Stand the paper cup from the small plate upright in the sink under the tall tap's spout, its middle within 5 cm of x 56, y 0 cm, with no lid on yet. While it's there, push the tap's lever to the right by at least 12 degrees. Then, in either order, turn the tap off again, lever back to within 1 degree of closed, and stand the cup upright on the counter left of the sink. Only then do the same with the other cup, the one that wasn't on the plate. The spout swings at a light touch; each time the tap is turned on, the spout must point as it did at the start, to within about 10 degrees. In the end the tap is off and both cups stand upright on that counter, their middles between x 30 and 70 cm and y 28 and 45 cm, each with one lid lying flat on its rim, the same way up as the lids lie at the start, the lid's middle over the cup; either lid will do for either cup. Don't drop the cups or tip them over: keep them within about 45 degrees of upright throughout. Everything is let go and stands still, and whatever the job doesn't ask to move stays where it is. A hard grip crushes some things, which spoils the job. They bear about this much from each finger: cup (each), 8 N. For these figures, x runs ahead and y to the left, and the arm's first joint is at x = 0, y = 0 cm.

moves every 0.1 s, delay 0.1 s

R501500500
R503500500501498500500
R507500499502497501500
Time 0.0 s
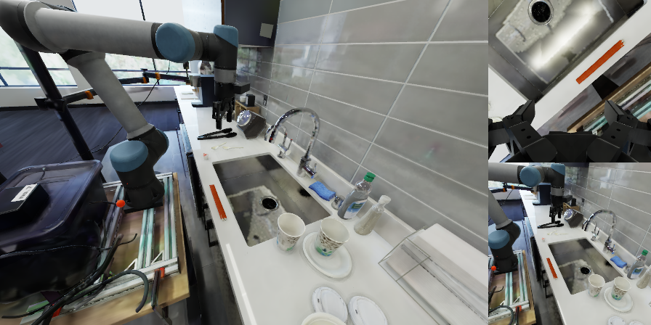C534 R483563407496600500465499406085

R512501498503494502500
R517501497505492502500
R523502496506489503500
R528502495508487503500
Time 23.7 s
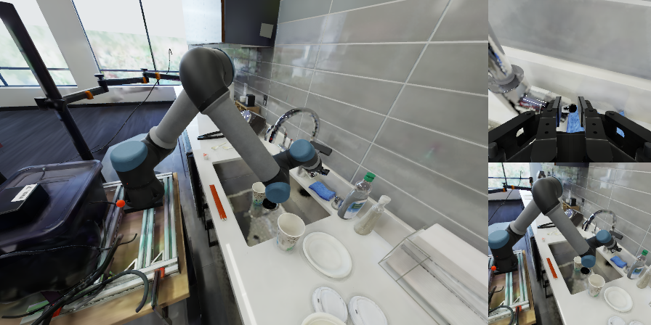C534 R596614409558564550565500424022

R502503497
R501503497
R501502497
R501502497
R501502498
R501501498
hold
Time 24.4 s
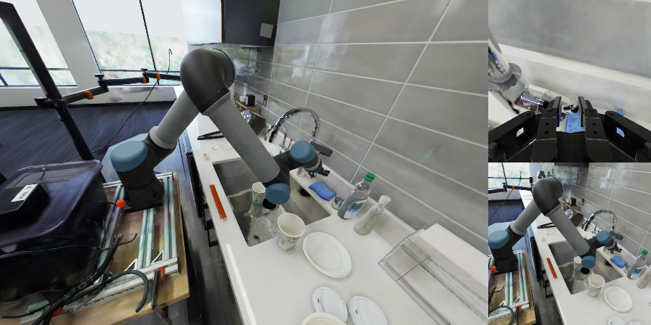C534 R597615409558564550565500424022

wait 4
R498497502
R496494504
R494491507
R493488510
R491487513
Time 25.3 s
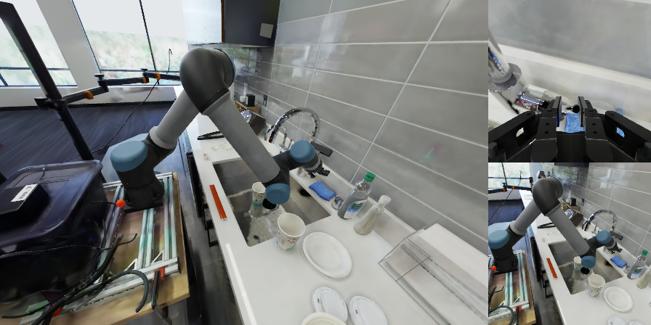C534 R596614409559564549565500424022

R490487515
R491490513
R492492512
R494495510
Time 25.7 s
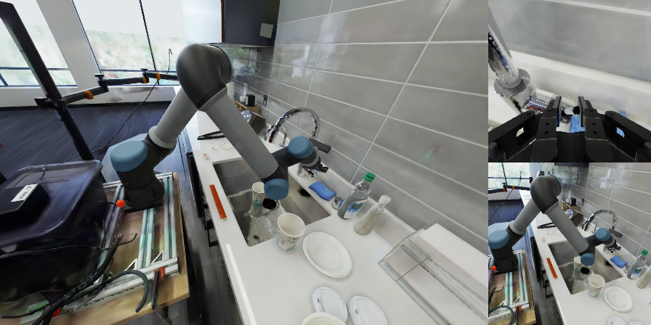C534 R595611411559564549564500424022

R495496509
R495497508
R495497508
R495498508
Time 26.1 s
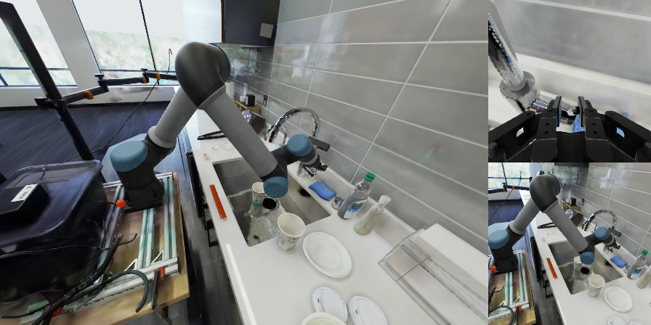C534 R594610412559564549564500423022

R495498508
R495498508
R495498508
R495498507
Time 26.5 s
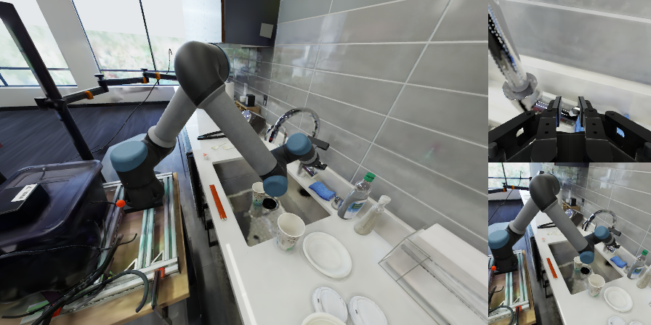C534 R594610413559564549564500423022

R496499507
R496499506
R496499506
R496500506
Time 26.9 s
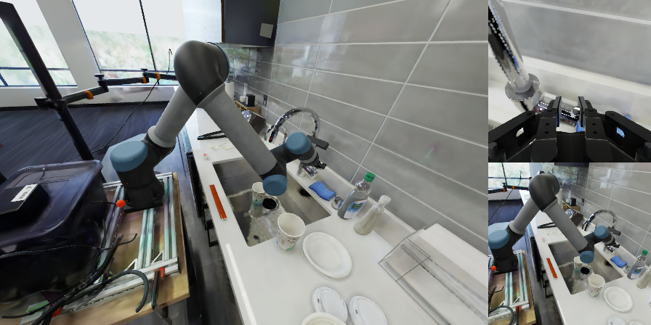C534 R593609414559564549564500424022

R497500505
R497500505
R498500504
R498501503
R498501502
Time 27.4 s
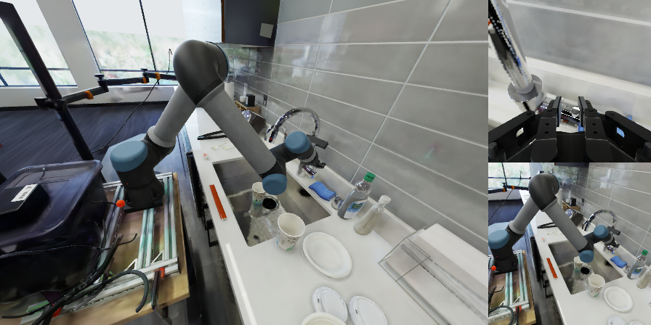C534 R593609414559564549564499424022

R498501502
R498501502
R498499499500500501540
R498497496500500501540
R493492492500500501540
R489487489500500500540
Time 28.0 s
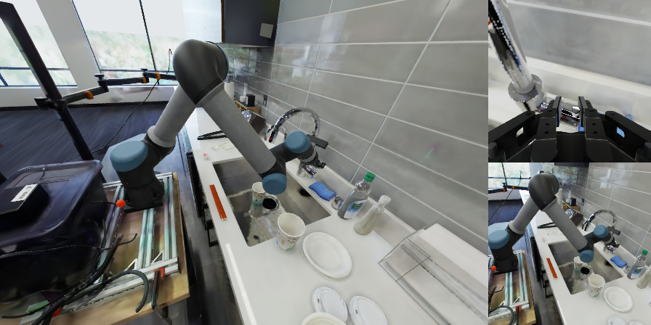C534 R593609414558565549564500424035

R486484487500500500540
R484482486500500500535
R487486488501500500523
R491490491501500500523
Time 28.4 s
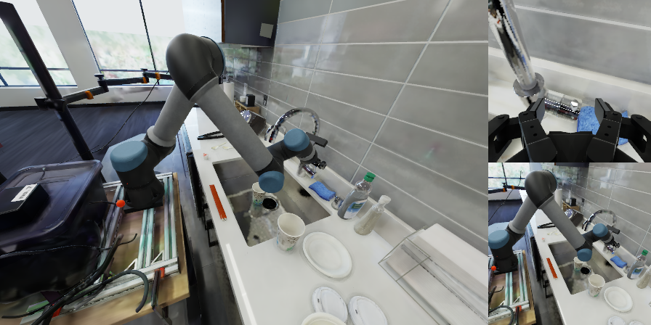C534 R589605411558565549564500424074

R495494494501500500511
R498497497
R499499498
hold
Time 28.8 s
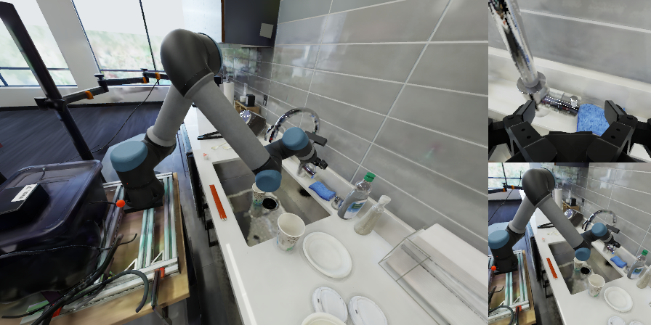C534 R588604410558564550564500424085

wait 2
R499502499499499500500
R496508498498497501500
R491516496497495502500
R485527494496492503500
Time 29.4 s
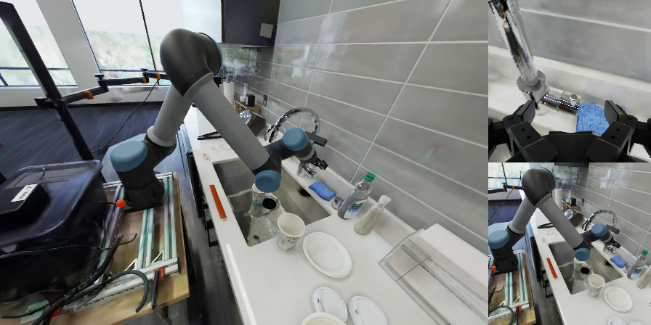C534 R587605409558565550565500424085

R478537492495488504500
R470547490494485505500
R462556488494482505500
R455562488495479506500
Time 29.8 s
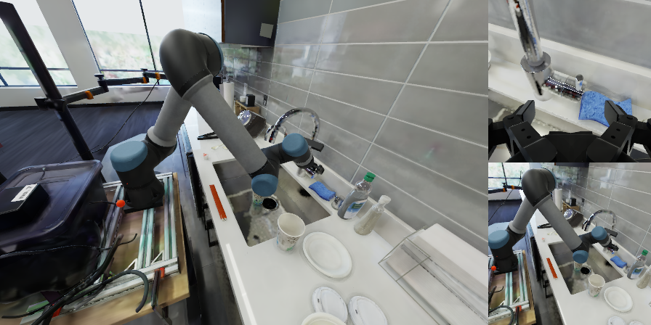C534 R581615407549569553574499433085

R448565488496476506500
R442566490498475505500
R437565492500474504500
R433562494503473503500
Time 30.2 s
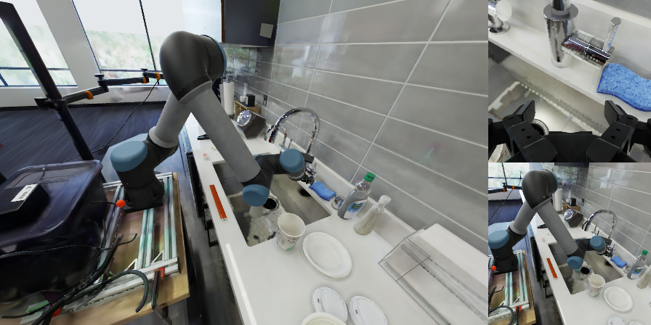C534 R567630404534573560586500450085

R431557497505473502500
R430552499507474500500
R431546502509476499500
R433540504510478498500
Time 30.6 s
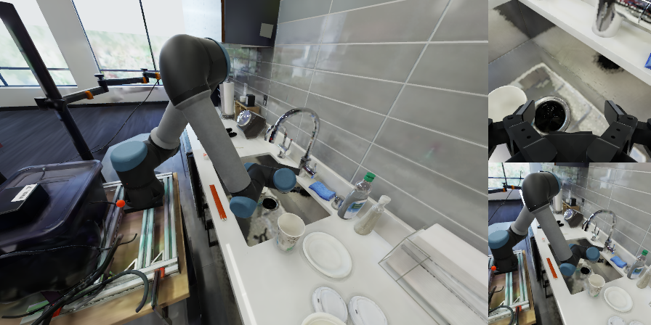C534 R553641403521570568595503467085

R437533506511480497500
R442527507511483497500
R449522507511485496500
R456517507510488496500
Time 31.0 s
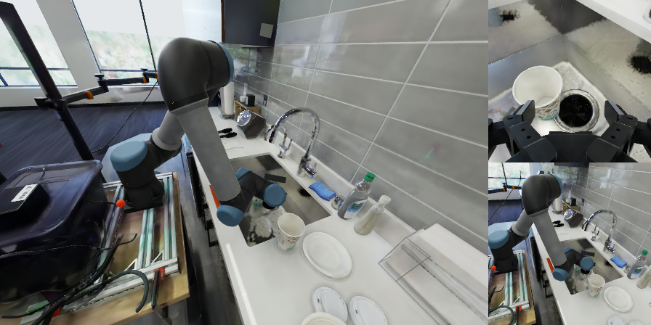C534 R538649404511564576599502483085

R465513506508491497500
R475509505506494498500
R484507504504496499500
R490505502502498499500
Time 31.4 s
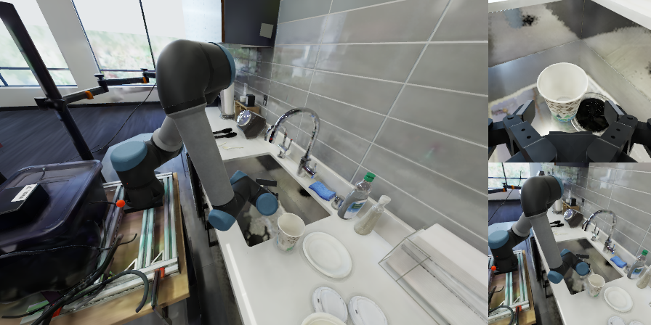C534 R531651406507558581600500491085

R495504502
R497503501
R498502501
R499502501
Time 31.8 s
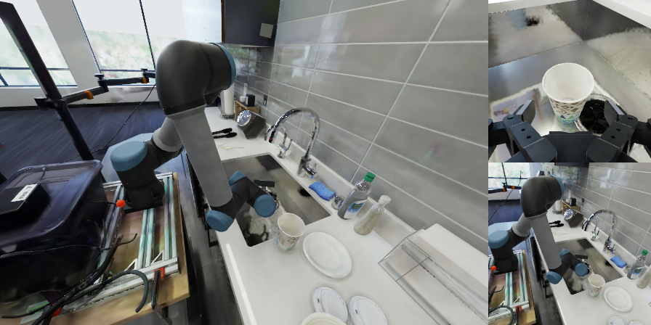C534 R530652406507558581600500491085

R499502500
hold
hold
hold
hold
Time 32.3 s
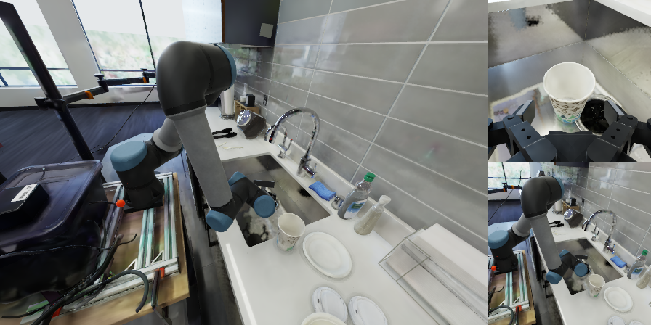C534 R529652406507558581600500491085

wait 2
R500504503
R500507505
R500511508
R500513510
R500514511
R500515512
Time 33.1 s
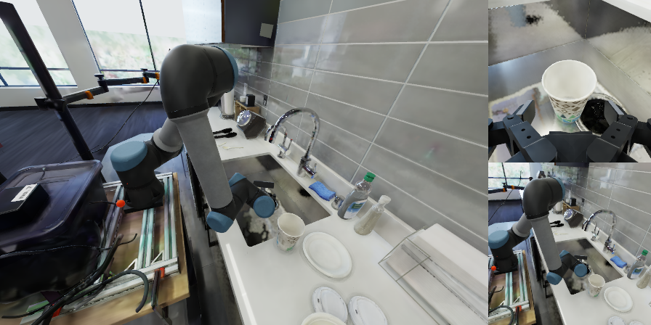C534 R529655407507558581600500491085

R500515513
R500515513
R501514514
R501513514
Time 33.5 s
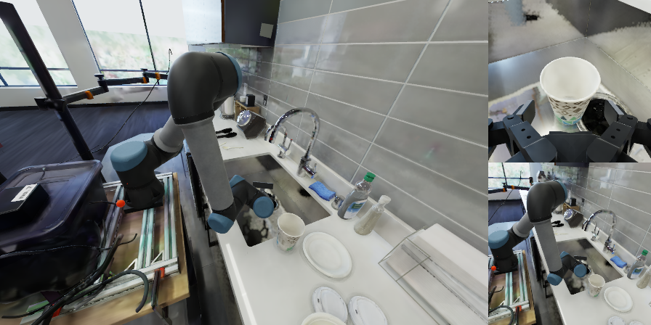C534 R529659410507558581600500491085

R501512515
R502512515
R502511516
R502510516
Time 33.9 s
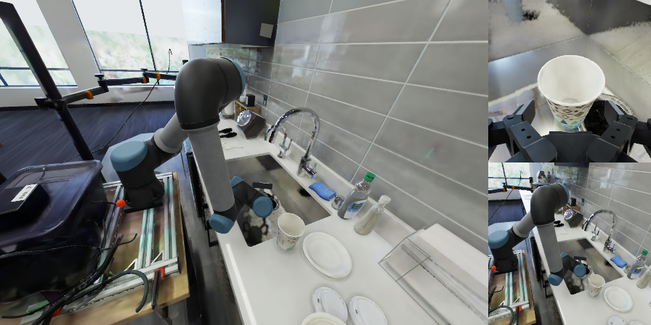C534 R529662414507558581600500491085

R502510517
R502509517
R503509518
R503509518
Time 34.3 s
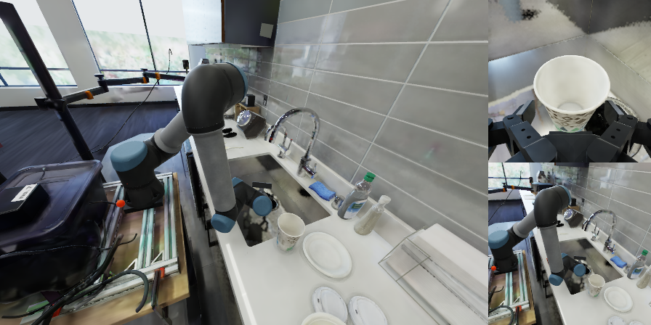C534 R530664417507558581600500491085

R502507514
R502505511
R501503507501500500492
R501501505501500500492
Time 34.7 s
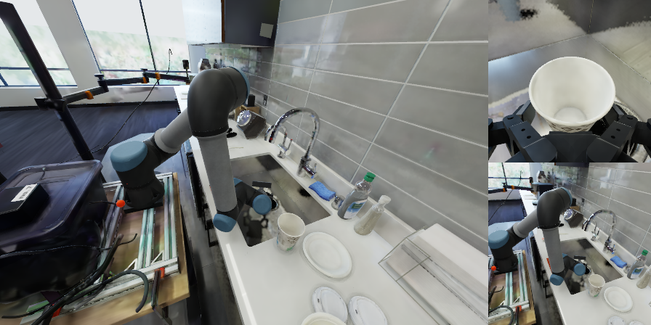C534 R530666420507558581600500491085

R501500503500500500492
R501500502
R501498502
R501496501
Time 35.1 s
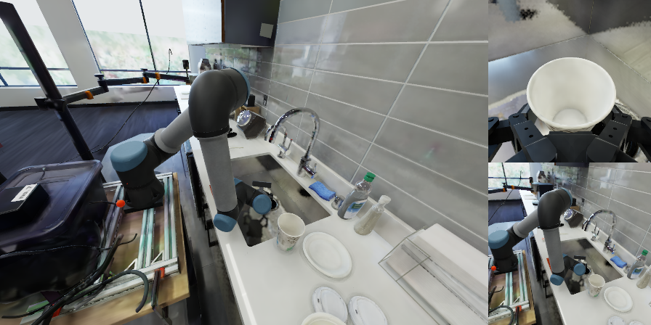C534 R530666421507558581600500491077

R501486501
R501476500
R498463502
R495454505
